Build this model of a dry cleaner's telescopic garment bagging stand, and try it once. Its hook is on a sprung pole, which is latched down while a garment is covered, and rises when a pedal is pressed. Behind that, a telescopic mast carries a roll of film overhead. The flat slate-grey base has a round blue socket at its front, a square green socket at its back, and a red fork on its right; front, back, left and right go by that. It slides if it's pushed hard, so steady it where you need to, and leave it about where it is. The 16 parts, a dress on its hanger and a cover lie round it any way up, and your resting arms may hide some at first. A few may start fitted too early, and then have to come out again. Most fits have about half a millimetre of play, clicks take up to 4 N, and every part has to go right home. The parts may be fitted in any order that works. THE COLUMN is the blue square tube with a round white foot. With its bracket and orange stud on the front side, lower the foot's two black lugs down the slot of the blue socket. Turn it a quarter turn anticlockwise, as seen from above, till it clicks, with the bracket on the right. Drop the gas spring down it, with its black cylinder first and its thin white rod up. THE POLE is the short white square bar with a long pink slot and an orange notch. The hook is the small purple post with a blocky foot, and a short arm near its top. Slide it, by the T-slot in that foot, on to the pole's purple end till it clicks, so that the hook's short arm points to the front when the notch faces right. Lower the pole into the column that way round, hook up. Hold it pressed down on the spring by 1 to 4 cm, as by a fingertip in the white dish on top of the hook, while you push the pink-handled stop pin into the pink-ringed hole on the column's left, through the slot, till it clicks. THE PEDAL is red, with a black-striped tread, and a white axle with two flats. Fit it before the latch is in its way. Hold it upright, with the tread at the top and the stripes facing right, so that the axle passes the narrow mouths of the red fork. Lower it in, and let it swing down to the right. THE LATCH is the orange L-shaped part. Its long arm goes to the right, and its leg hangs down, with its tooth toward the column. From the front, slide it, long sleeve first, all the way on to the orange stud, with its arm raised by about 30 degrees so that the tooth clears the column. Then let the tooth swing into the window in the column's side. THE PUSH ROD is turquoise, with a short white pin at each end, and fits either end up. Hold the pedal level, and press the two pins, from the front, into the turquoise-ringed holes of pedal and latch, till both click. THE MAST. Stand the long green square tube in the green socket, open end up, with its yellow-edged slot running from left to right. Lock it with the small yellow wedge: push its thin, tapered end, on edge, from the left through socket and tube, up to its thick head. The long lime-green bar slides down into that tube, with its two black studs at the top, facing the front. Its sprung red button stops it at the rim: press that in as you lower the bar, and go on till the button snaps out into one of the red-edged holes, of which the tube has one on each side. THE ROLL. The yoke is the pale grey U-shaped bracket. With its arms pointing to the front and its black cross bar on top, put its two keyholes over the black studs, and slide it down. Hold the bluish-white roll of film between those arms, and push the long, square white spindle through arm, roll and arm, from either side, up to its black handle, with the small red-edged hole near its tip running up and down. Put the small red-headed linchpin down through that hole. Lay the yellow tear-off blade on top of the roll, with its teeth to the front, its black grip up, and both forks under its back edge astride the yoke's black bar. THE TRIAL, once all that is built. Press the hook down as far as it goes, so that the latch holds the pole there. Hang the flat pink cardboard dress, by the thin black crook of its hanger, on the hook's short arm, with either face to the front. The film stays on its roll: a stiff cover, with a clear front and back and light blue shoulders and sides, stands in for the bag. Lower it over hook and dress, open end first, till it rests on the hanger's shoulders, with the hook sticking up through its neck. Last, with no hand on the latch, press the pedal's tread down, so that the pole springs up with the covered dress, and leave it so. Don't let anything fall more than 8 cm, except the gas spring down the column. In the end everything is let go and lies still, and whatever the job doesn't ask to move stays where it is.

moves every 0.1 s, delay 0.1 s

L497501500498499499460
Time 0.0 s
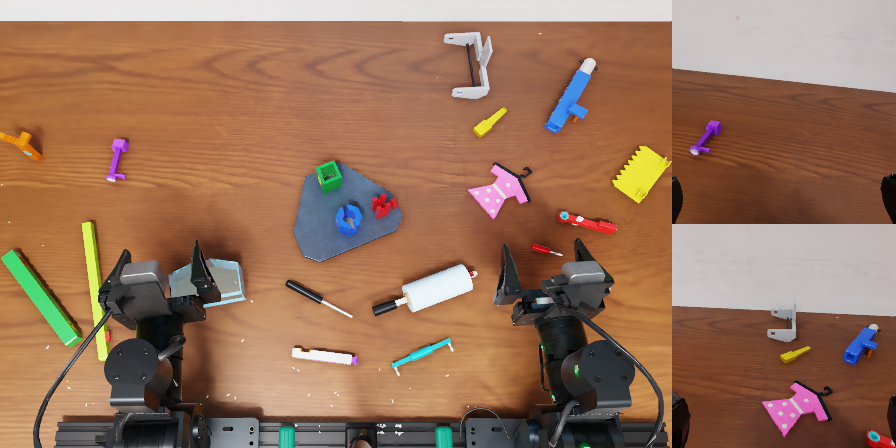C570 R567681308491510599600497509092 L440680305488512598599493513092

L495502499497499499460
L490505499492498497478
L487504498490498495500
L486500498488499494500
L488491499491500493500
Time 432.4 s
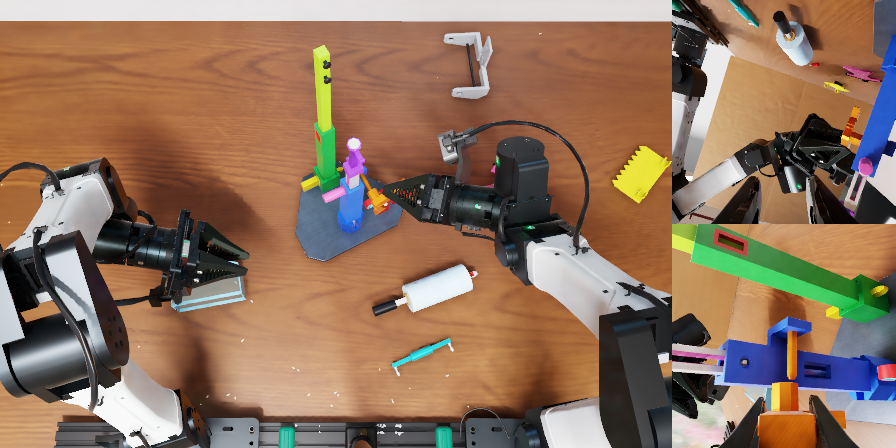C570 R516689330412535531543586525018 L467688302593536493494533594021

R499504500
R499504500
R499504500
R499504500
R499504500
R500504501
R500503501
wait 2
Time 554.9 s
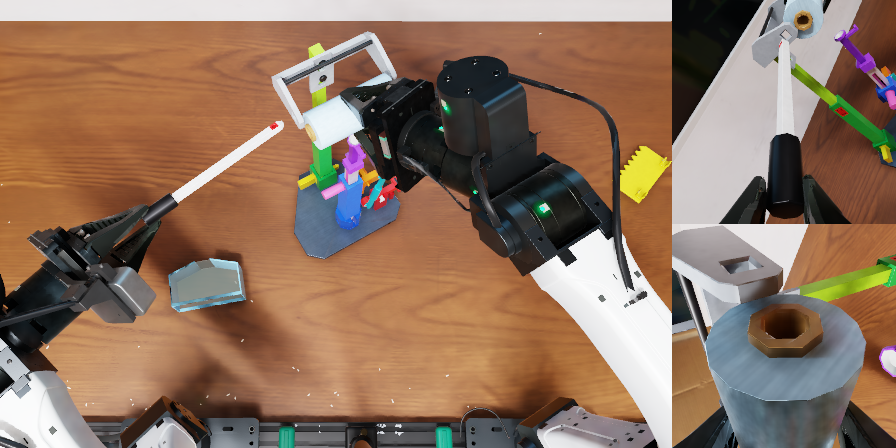C570 R501637332435547559525587459044 L451636300563515576543575450016

R499496503
R499496503
R499496503
R500497502
R500498501
hold
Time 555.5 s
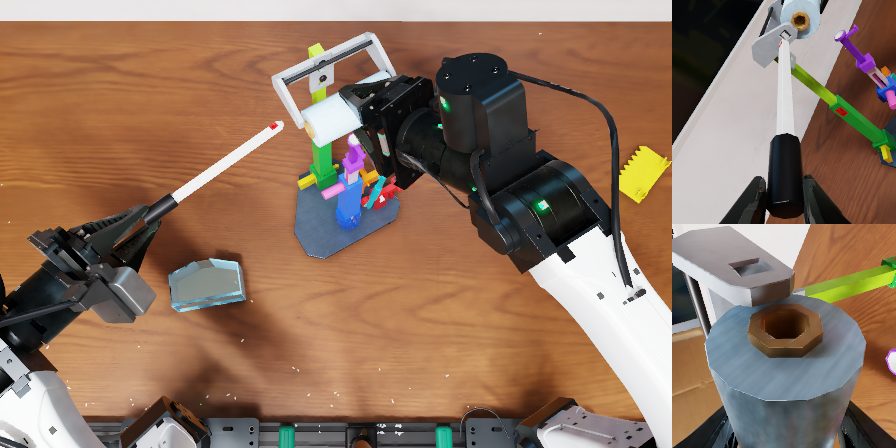C570 R501637333434547560525588459044 L451636300563515576543575450016

hold
R499500501
R498500502
R498500504
R497500505
R497500506
R497500506
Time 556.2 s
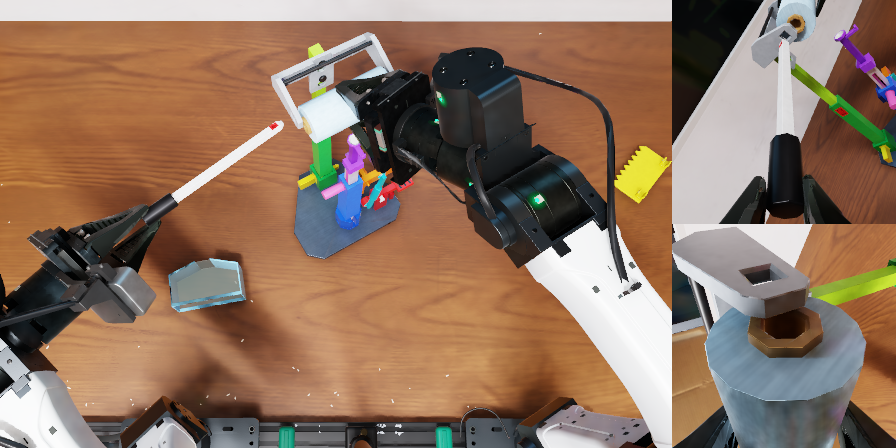C570 R500637334434546559525588459044 L451636300563515576543575450016

R498499506
R498499506
R498500505
R499501504
R499501503
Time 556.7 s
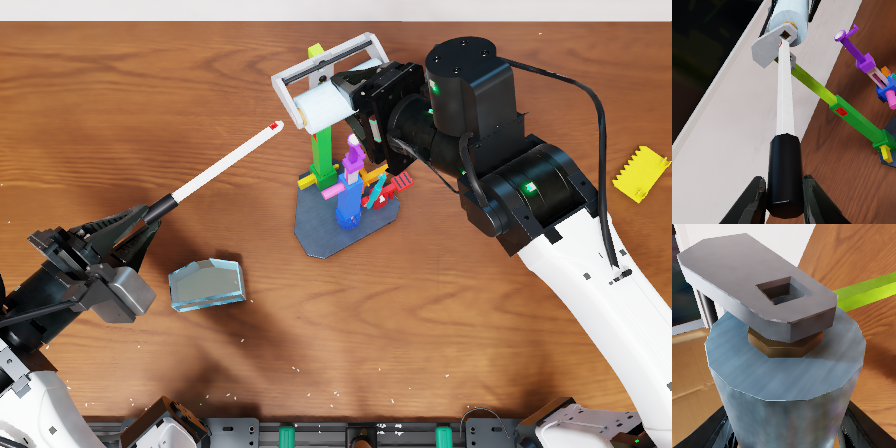C570 R499636337434546559525588459044 L451636300563515576543575450016

hold
hold
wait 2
L501500500
L502499501501502500490
L502500503
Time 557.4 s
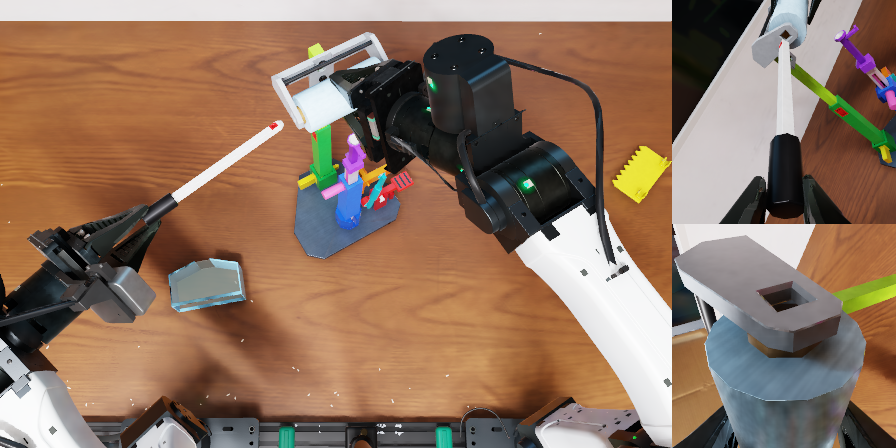C570 R498636337434546559525588459044 L451636300563515576543575450016

L502499504501503500490
L502500505500504499490
L502501505500505499490
L502501506500505500490
L503500506502505501490
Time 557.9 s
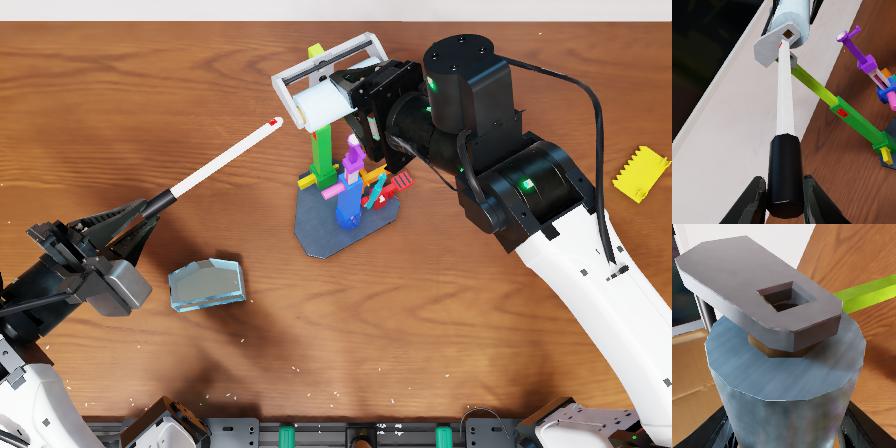C570 R498636337434546559525588459044 L450636301564515575543574449016

L503499505502505502490
L503499505502505501490
L502499505502504501490
L503499503502504502490
L503499502502503501490
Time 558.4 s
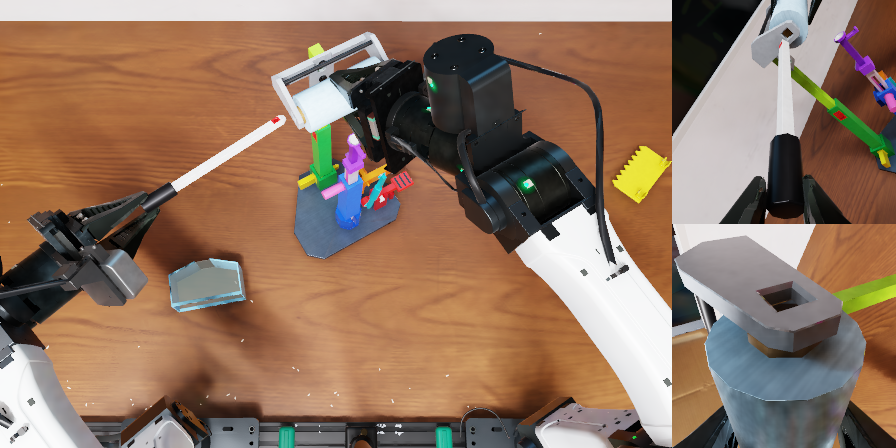C570 R498637337434546559525588459044 L450636304567515573542573446016

L503498501503503502490
L503499501502502501490
L503499501502502501490
L502500500
L502500500
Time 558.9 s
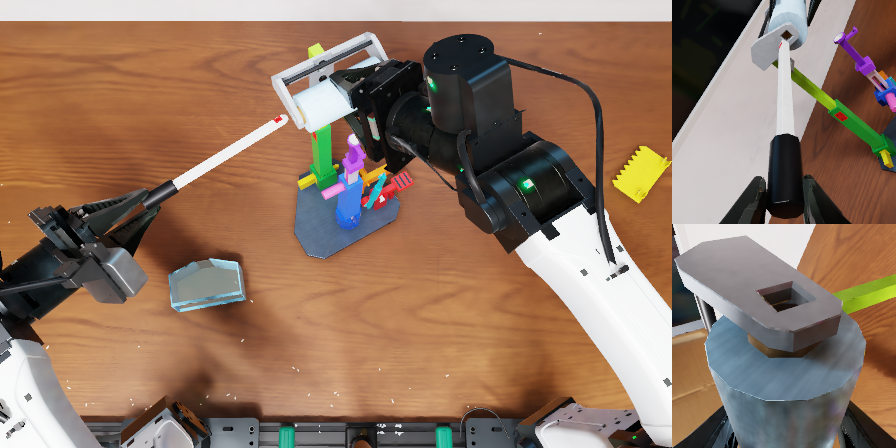C570 R498637337434546559525588459044 L450636304568515572540575447016

hold
hold
hold
hold
hold
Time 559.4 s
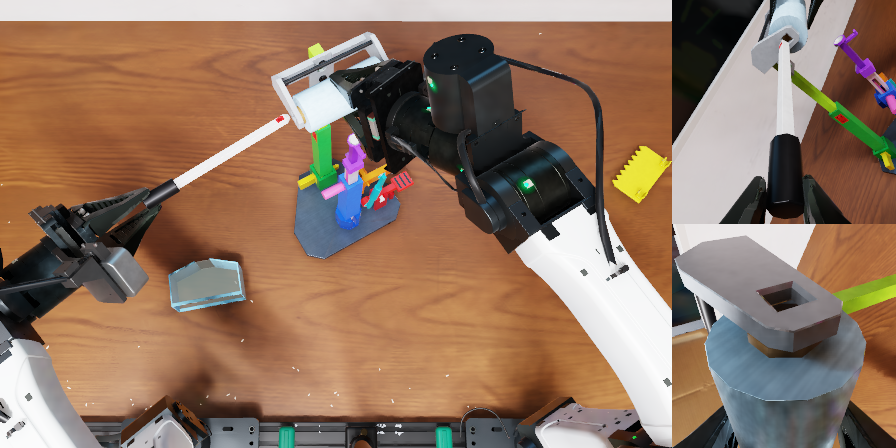C570 R498636337434546559525588459044 L451636304569514571540575447016

hold
L502502499500501500490
L502502499
L502502499
L502502499
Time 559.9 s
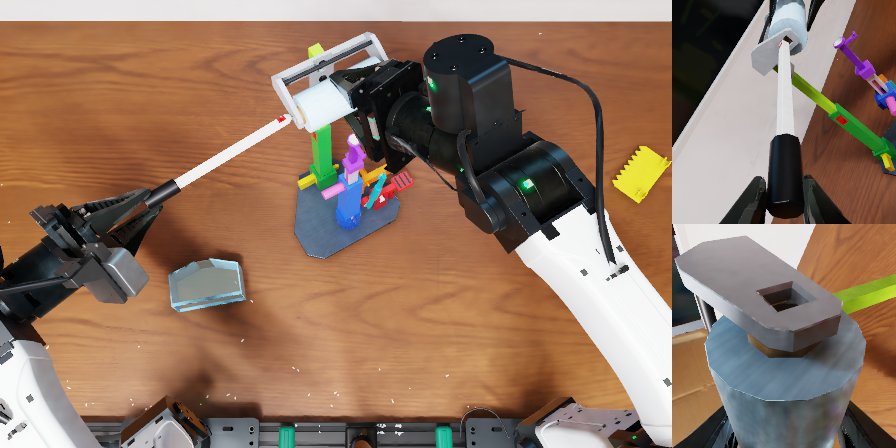C570 R498636337434546559525588459044 L451635304569514571539575447016

L502502499
L501503499
L500504500
L499504500
L499504500
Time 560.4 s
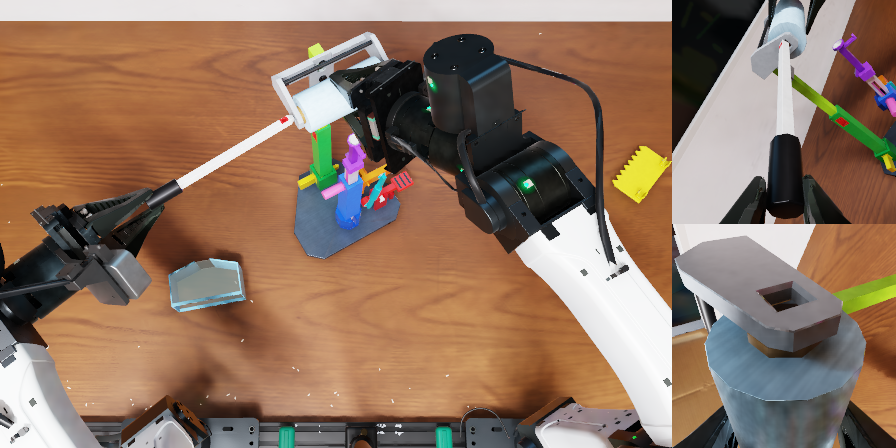C570 R498636337434546559525588459044 L452635304569514571538576447016

L499503500
L499503501
L499503501
L499502501
hold
hold
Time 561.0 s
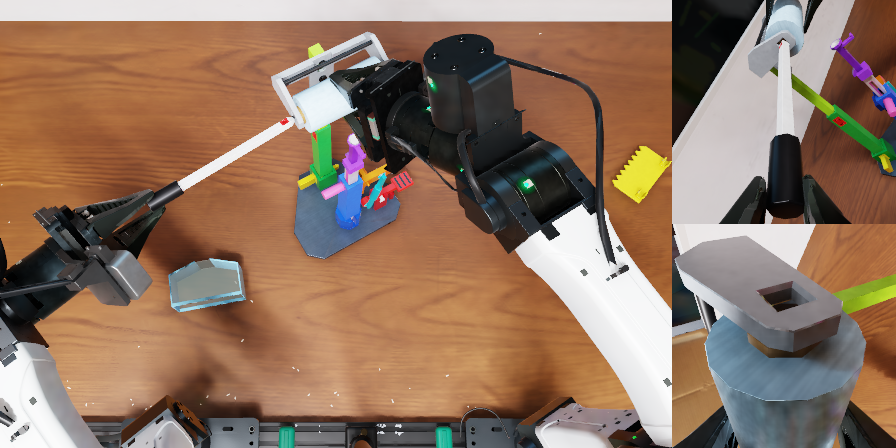C570 R498636337434546559525588459044 L452636304569514571539575447016

hold
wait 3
L500499501
L501499501501500501490
L502499502
L503501501
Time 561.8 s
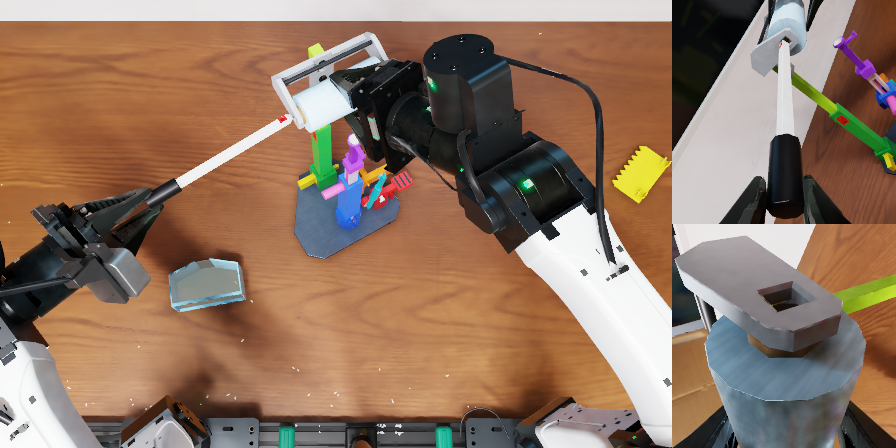C570 R498636337434546559525588459044 L451636305569514571538576448016

L504501500
L504501500498500500490
L504501501
L504501501
L503501501499500501490
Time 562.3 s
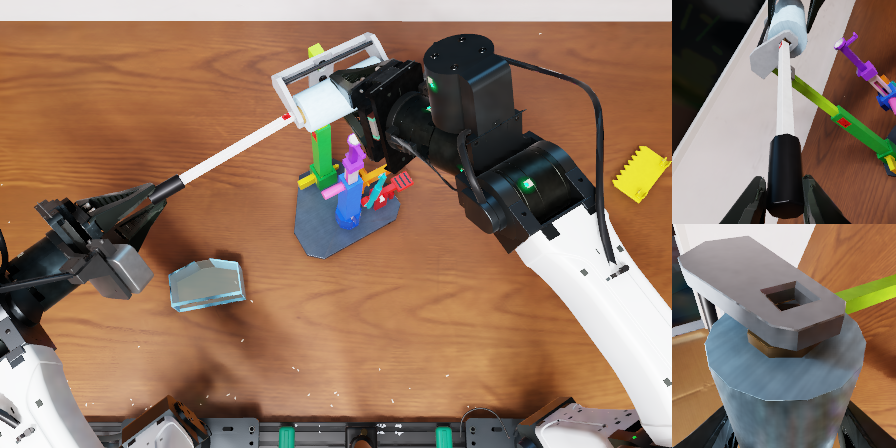C570 R498636337434546559525588459044 L452636306570514570537577448016

L503501500
L502501501
hold
hold
hold
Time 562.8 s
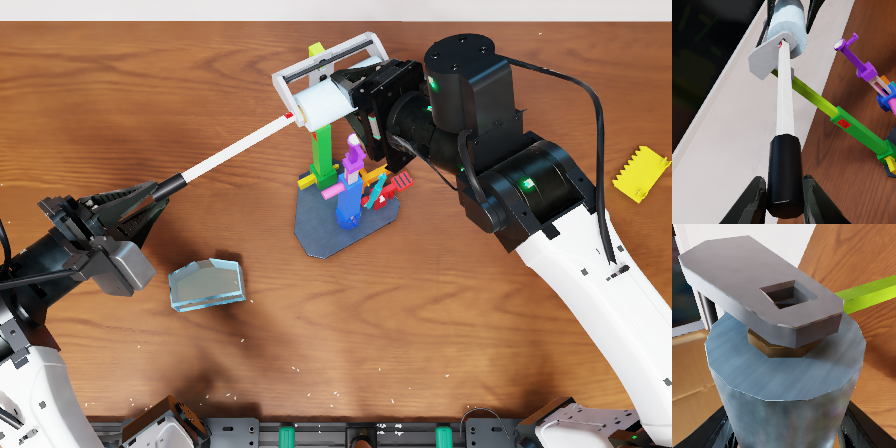C570 R499636337434546560525588459044 L452636306570514570538576447016

hold
hold
hold
hold
hold
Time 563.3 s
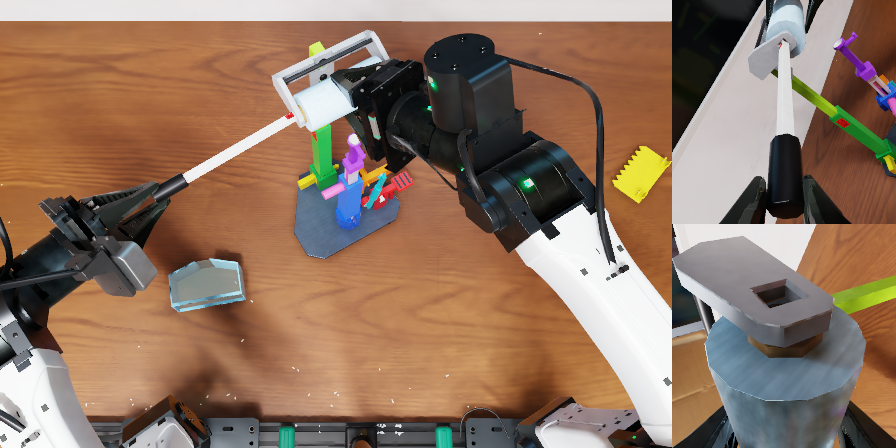C570 R499637337435546560525588459044 L453636306570515570537576447016

hold
L501500500
L502499501
L503499501499501500490
R499499498 L504500502
R499500498 L505500503498502500490
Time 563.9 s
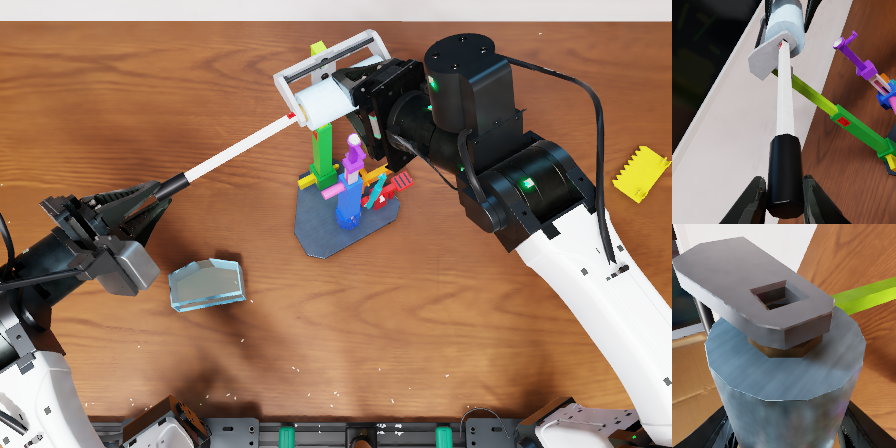C570 R499637338435546560525588459044 L453636306570515570536577448016

R499500498 L506500504
R498500498 L505500504
R497500496 L505501505
R496500495 L505502504497501499490
R495501495 L506502505496501499490
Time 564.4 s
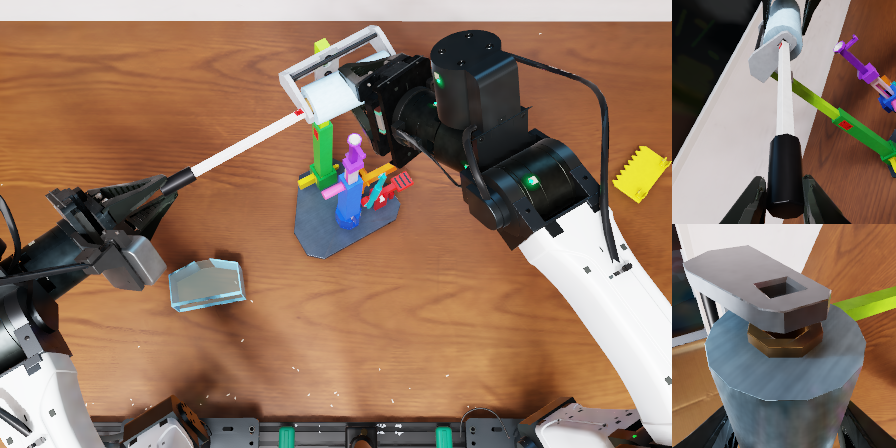C570 R501636339437546562524588459044 L455635308571515569534578448016

R494501494499497500490 L506502506496502499490
R493501493499496500490 L507502506497502499490
R492501492499496501490 L507502506497502500490
R491501491499495501490 L508503505497502499490
R490502490498494501490 L508503505497502499490
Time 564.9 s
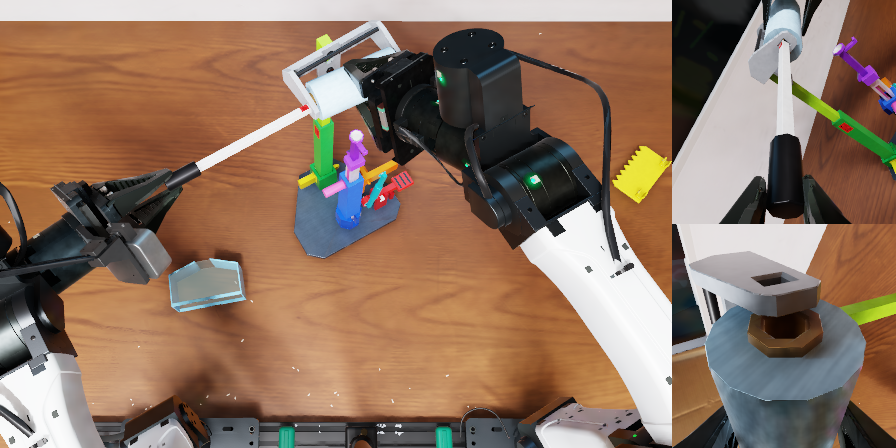C570 R502636341439546565523588459044 L456634309571516569533578447016

R489502489498494501490 L509504505497502499490
R487503488498493501490 L509505505496502498490
R486503487498492501490 L509506505496502498490
R484504486497491502490 L509506505495503498490
R483504485497491502490 L510506505495503498490
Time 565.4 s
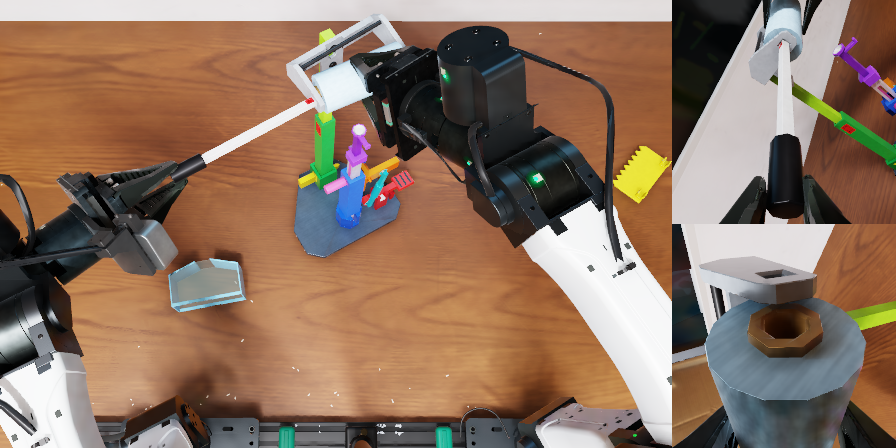C570 R504635342441545567523589460044 L458633311571516569533579448016

R482504484497490502490 L510505504496503499490
R482505484497490502490 L511505503497503499490
R481505482496489502490 L509506502497504499490
R480506482496489502490 L509506501497504498490
R479506481496489502490 L508506501497504498490
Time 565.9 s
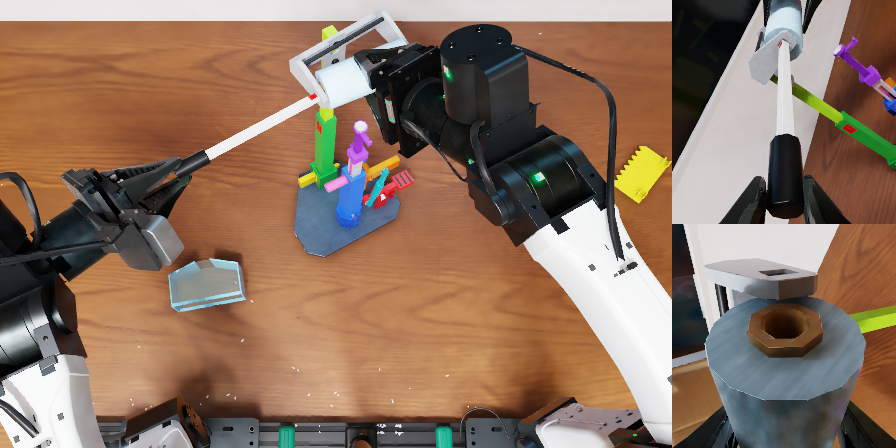C570 R505635343443545568522589460044 L459633312570517569533579448016

R479506481496489502490 L508507501497504498490
R479506481496488502490 L508506500497504498490
R479506481496488502490 L508507500497504498490
R479506481496488502490 L508506500497504498490
R479506481496488502490 L508507500497504498490
R479506481496488502490 L506506499497504498490
R479506481496488502490 L504505499497503498490
R479506481496488502490 L502505497497503498490
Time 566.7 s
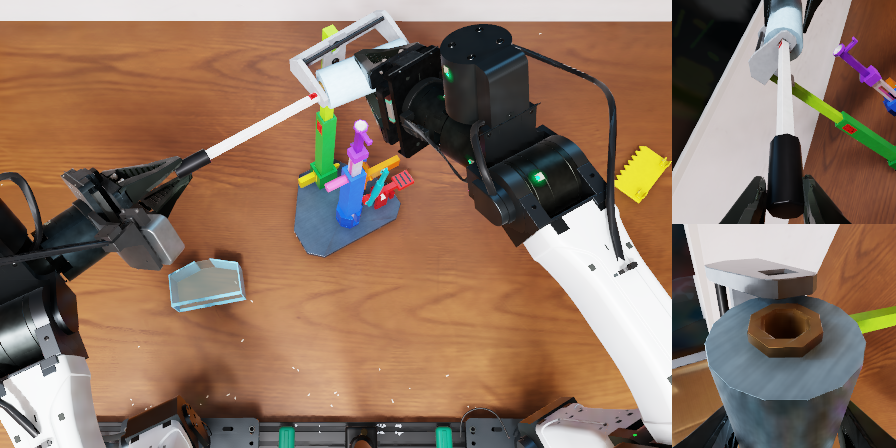C570 R505635343443545569522589460044 L459633312570516569533579448017

R479506481496488502490 L500505496497503498490
R479505481496489502490 L499504495498503499490
R480505483497490502490 L498503495
R482504485497491501490 L498501496500502499490
R485503487498492501490 L498501497
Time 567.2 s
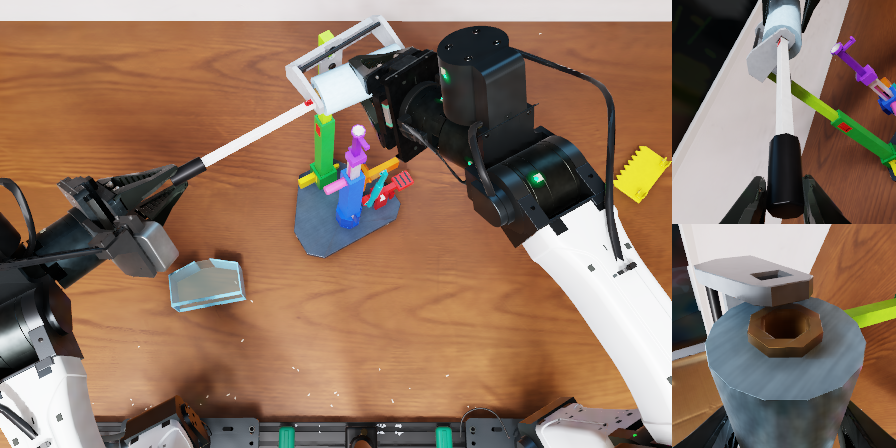C570 R503636341440546566523588459044 L457634310570517569534577447016

R486503488498493502490 L497501496
R486503489498493502490 L496501495500501499490
R488503490498494501490 L496500496
R491503492498495501490 L496499497
R492502493499496501490 L496499496500500499490
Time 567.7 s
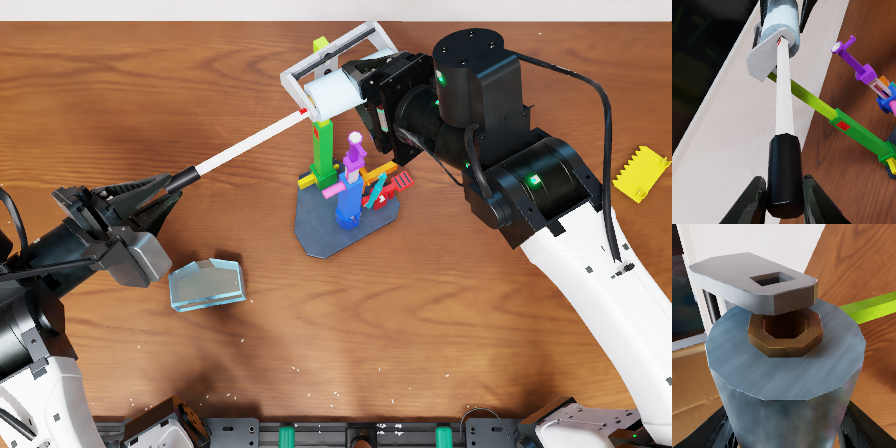C570 R502636340438546563524588459044 L456635308570516569534577447016

R493502495499497501490 L495498497
R495502496 L494498497
R496502497 L494497497501499499490
R498502498 L494497497
R499502499 L493497496
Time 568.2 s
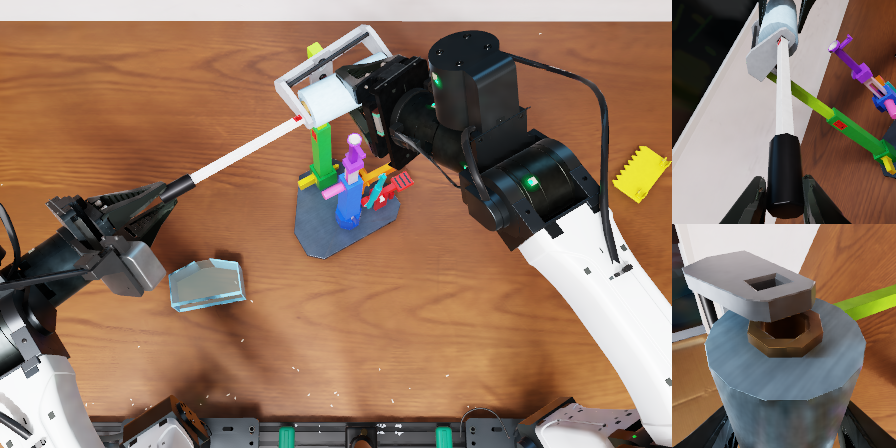C570 R500636338436546561525588459044 L454636306570516570536577447016

R500502499 L493497495501498500490
R502501501 L493496497502498501490
R504501503 L493494497503498502490
R504501503 L493494496503498502490
R505501504 L493493497505498504490
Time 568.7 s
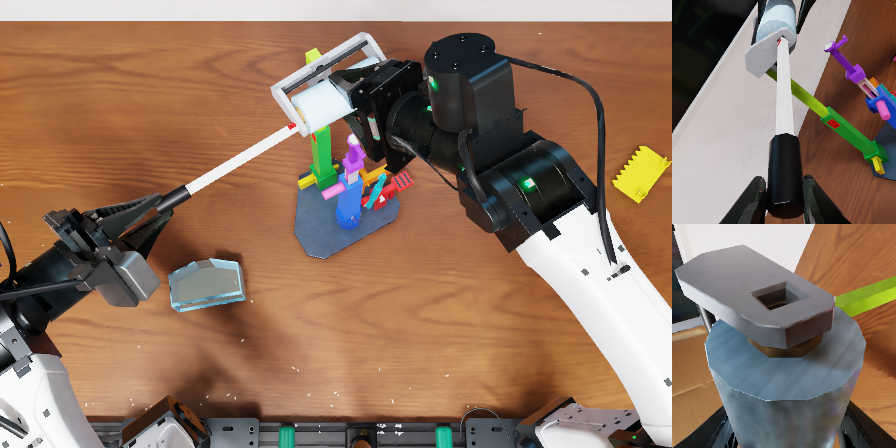C570 R498636337433546558525588460044 L453637303569516571540573445016

R507501505500504499490 L493492499506498504490
R508501506500504499490 L494492500505498504490
R508501506501504499490 L495492500504499503490
R507501506501504499490 L495492501503499502490
R507501506500504499490 L495491501504499503490
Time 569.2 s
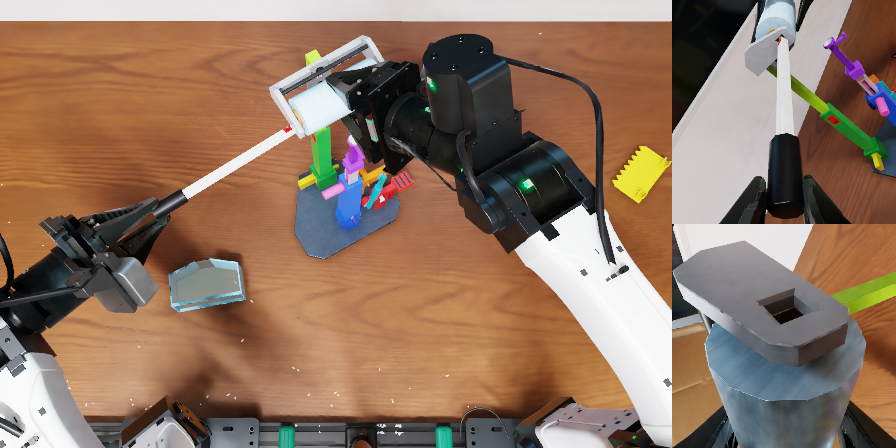C570 R497636336432546558525588460044 L453638302568516571540574446016

R507500505500503499490 L496491501504499503490
R505500504 L497492501503499502490
R504499502 L498495501
R503499502 L499497500
R502499501 L499498500
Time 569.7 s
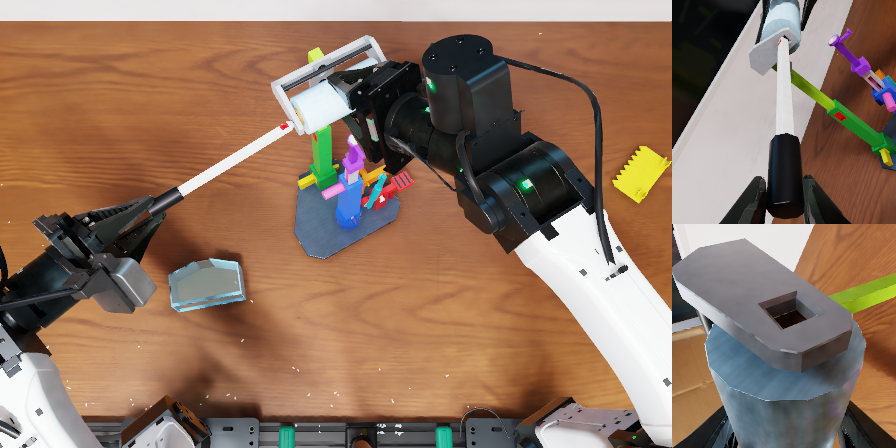C570 R498637337434546559525588459044 L452636302567516572538577448016

R502498501
R501498501
R501498501
R501498501
R501497501
R501498501
R500497501
R500497500
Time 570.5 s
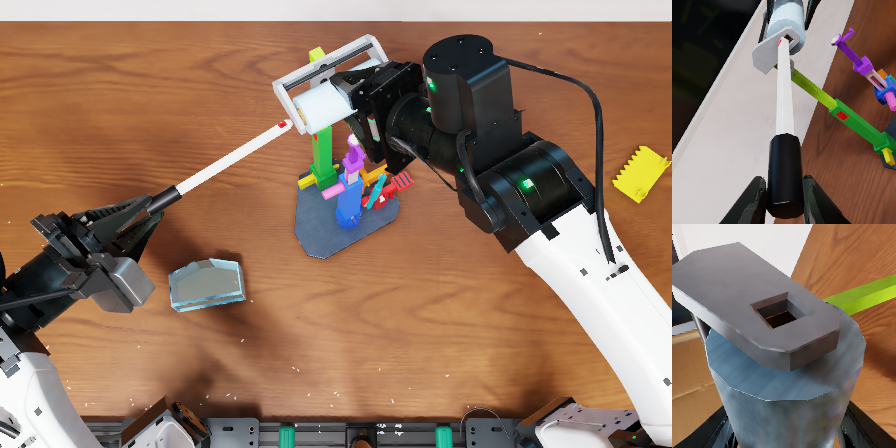C570 R498637337434547559525587459044 L451636302567515573538577449016

R499497500
R499497500
R499498500
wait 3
R499500499 L500499499501500501490
R499500498501500500490 L500498498503500502490
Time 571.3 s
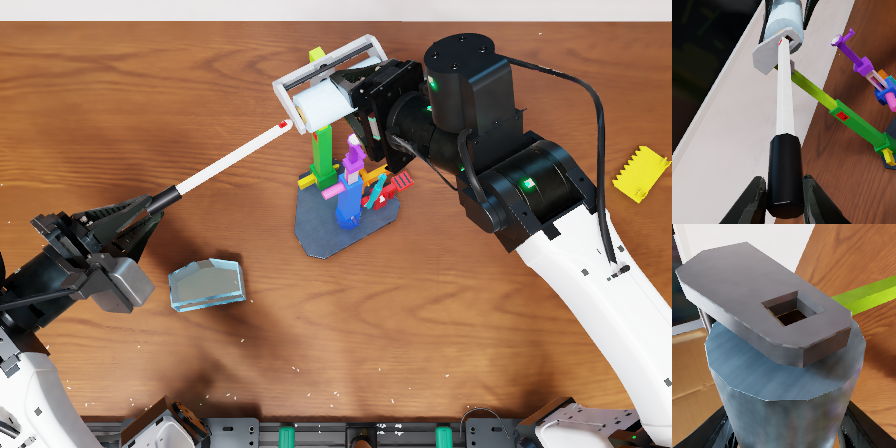C570 R498636337434547559525588459044 L451636302567515573538577449016

R498501497 L500498499504500503490
R498501495502500500490 L501499499505500504490
R498502495503499500490 L500501500505500503490
R500504494 L501503499504500502490
R501507493501499498490 L502506498502500501490
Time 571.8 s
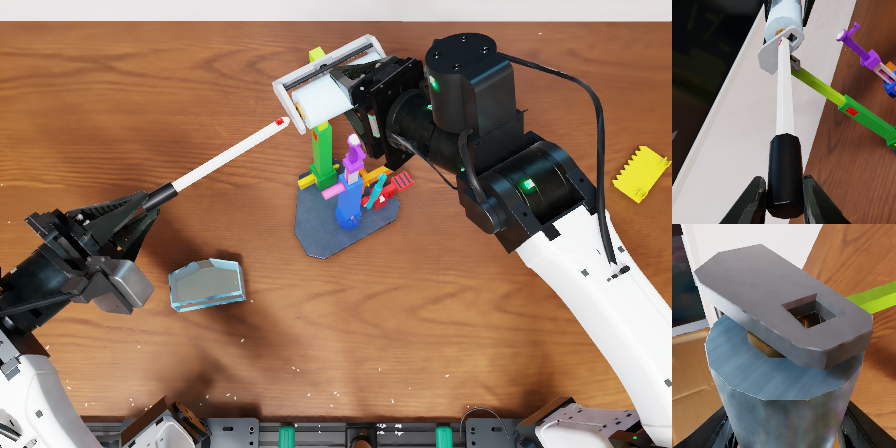C570 R498635338434544560524589461044 L451634303566514574534582454016

R500506493 L502509499501500500490
R500505493 L501509499502500500490
R500505494 L501510499501500500490
R501505494 L501510499501500499490
R500504495 L501510499501500500490
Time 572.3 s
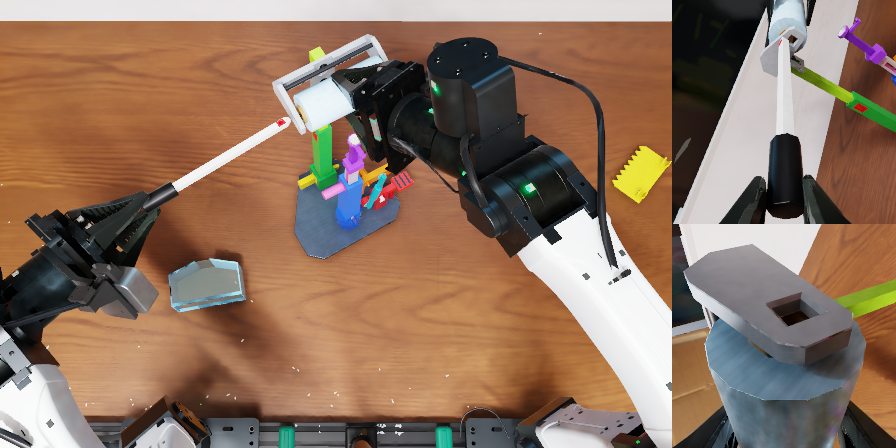C570 R499636337434545561524589461044 L451634303566512574529587460016

R499502497 L502510498501499499490
R498501498 L501509499501499500490
R498501499 L502510498499499498490
L501510499498500498490
L500510500497500497490
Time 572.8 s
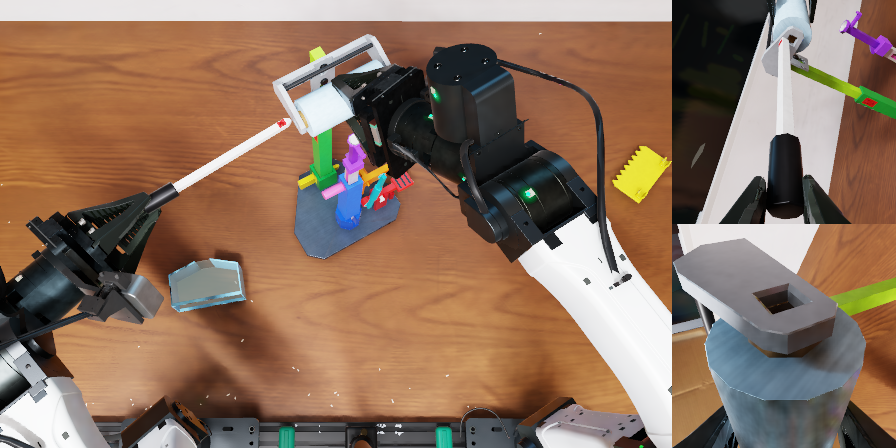C570 R499637336434545561526589462044 L451634302565510575526591466016

L500510500497500497490
L500508499
L500509499
L500507500
L500505500
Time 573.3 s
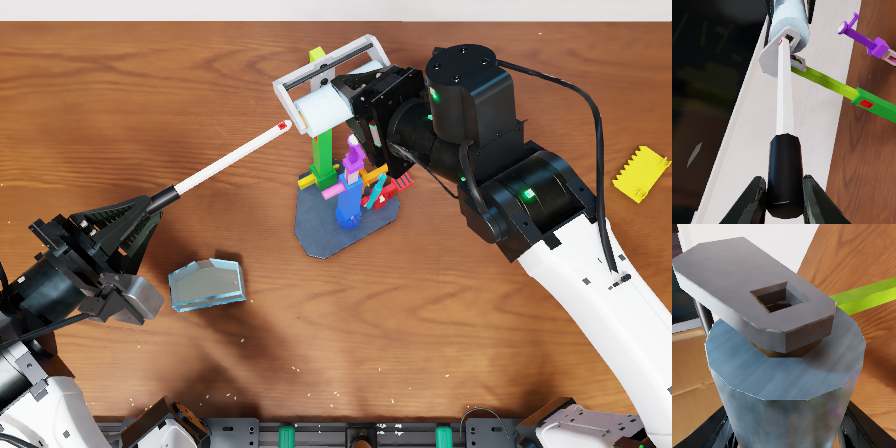C570 R499637336434545560526589462044 L451636302566510575527590465016

L500503500
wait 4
L501500500
L502499500500500501490
L502500501
L502500501
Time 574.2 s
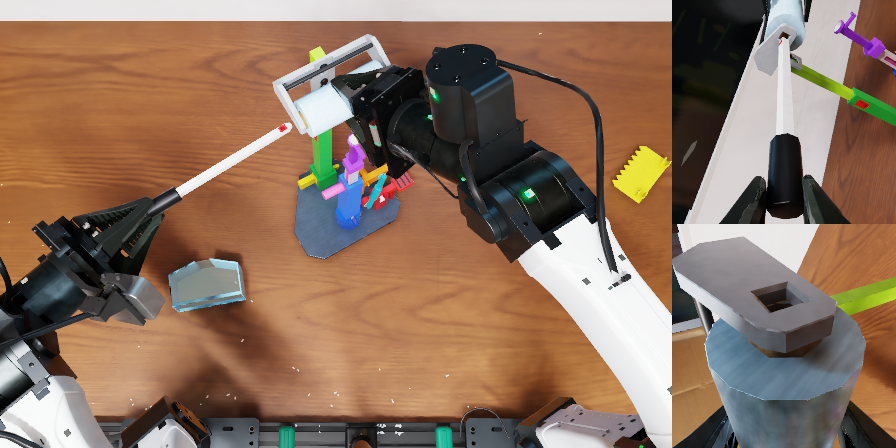C570 R499637336434545560526589462044 L451637302566510575528589464016

L503501502
L504502503
L505502503497500499490
L504502503496500498490
L503501503497500499490
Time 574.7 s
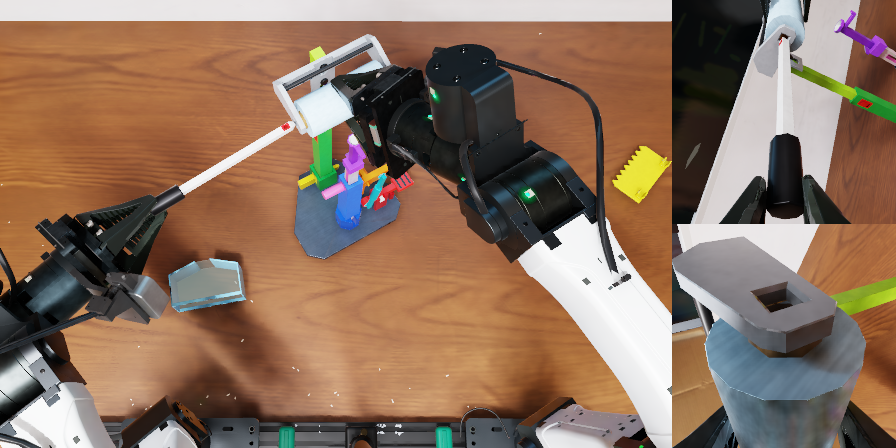C570 R499637336434545560526589462044 L452637303566510575527590465016

L503501503
L503500504
L504501504
L504501503
L503501503
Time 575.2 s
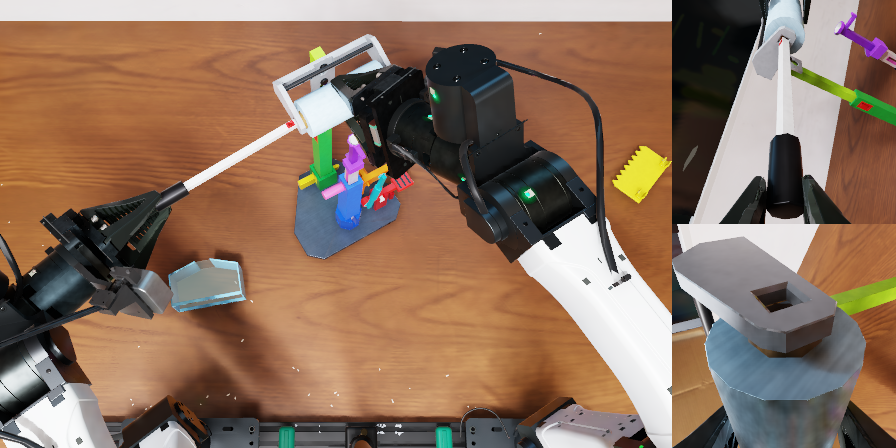C570 R499637336434545560526589462044 L453637304566510574526590465016

L503501503498500499490
L503501504
L503501503
L502500503
L502500502
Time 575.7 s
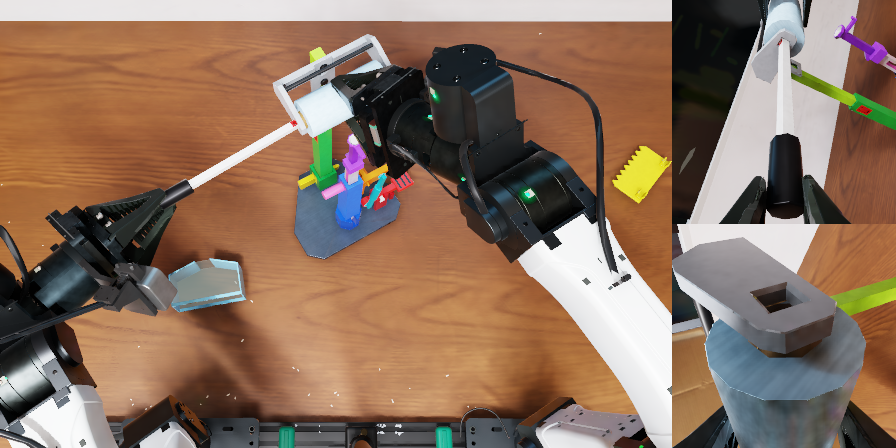C570 R499637336434545560526589462044 L454637305567510574527589464016

L501500502
L501501502
hold
hold
hold
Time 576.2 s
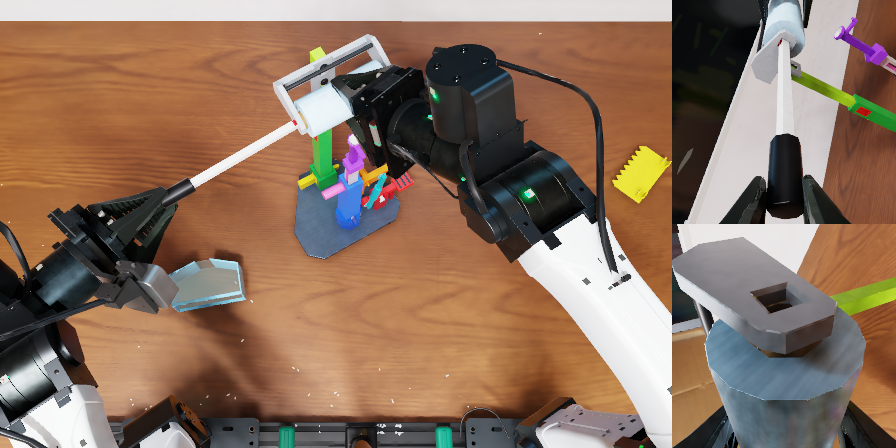C570 R499637336434545560526589462044 L454637305567510573527589463016

hold
hold
hold
hold
hold
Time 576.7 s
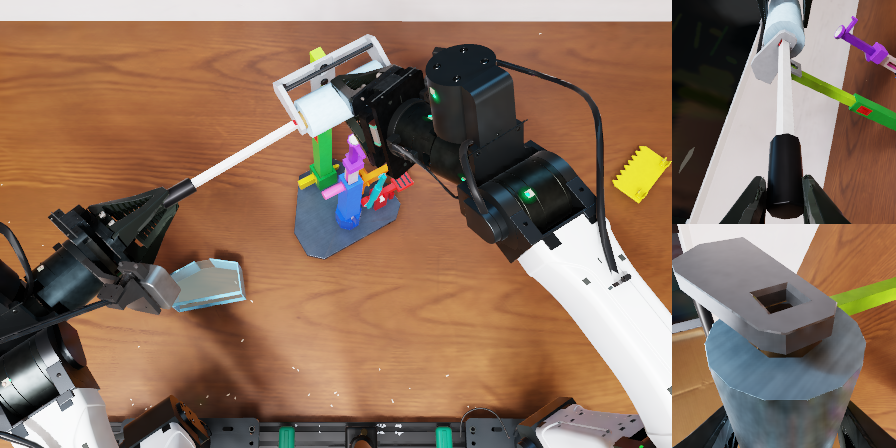C570 R499637336434545560526589462044 L455637305566510574527589463016

hold
L500499500
L501499500
L502499502
L503499503501501501490
L504500503
L504500503
L504500503
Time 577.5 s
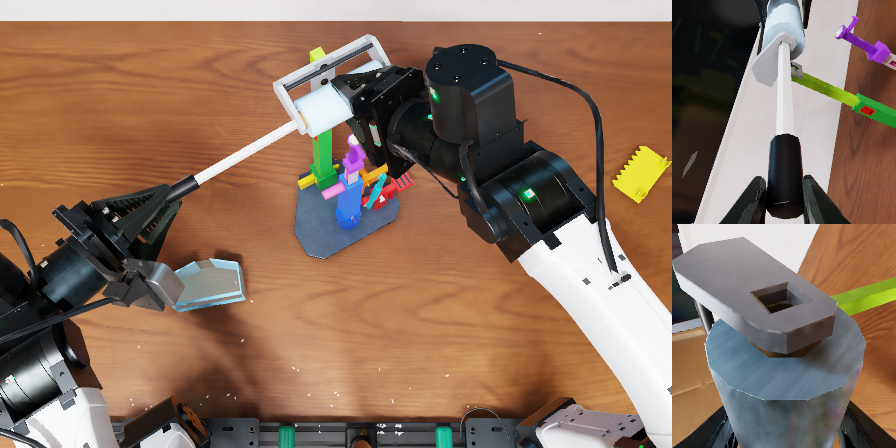C570 R499637336434545561526589462044 L456637306567510574525590465016

L504500503498501498490
L504501504
L504501504
L504501504
L505501504498501498490
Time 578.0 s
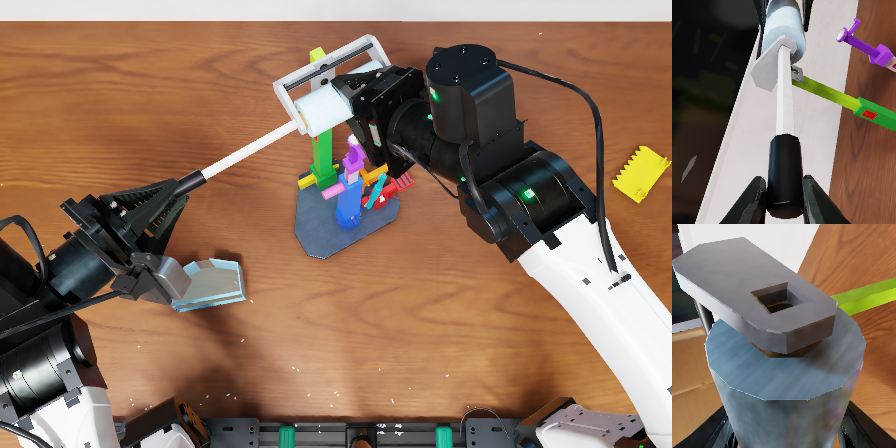C570 R499637336434545561526589462044 L457637308568510573524590465016

L505500504
L505500505
L505500505499502498490
L506500505
L507500505
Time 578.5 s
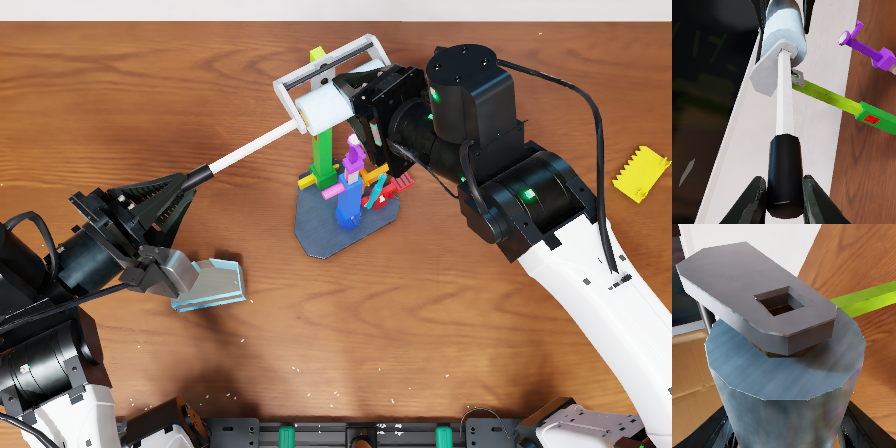C570 R499637337435545562526589462044 L459637309568510573525590465016

R498501498 L500500500500500500490
R496501497 L500500500
R496501497
R496501497
R496501497500498501514
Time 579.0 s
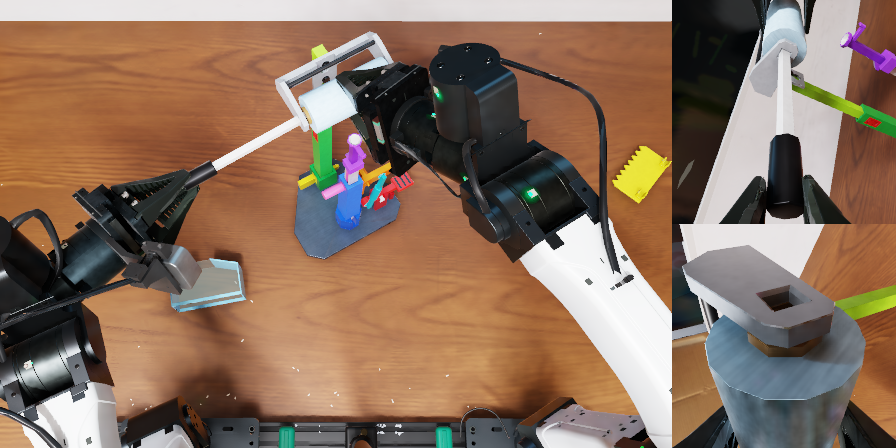C570 R500637337436545563525589462044 L460637310568510572525590464016

R496501497
R496501497500498501496
R503500502500501500487
R506500505501503499494
R507500505501503499500
